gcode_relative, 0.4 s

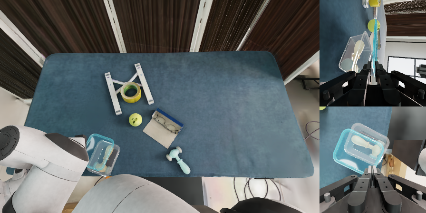R 274 272 216, 2 -1 -100, -99 -16 -2, 1. L 260 338 111, 46 -85 -27, 13 -24 96, 7. Camera 208 -24 870, 39 1 -92, 2 -100 0

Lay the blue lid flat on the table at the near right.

T1 G91 G1 X0.0 Y0.0 Z0.0 A0.4 B-0.2 C0.0 S0.0
T2 G91 G1 X-0.4 Y-0.2 Z0.5 A0.0 B-0.2 C0.0 S0.2
